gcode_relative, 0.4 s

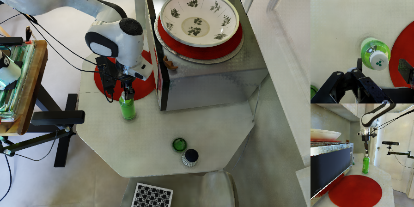R 641 -230 222, -16 -5 -99, -28 96 0, 62. Camera 735 -716 1018, 3 47 -88, 100 -4 1

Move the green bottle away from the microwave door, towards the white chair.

G91 G1 X-3.3 Y-1.0 Z-19.4 A0.0 B0.0 C0.0 S61.4
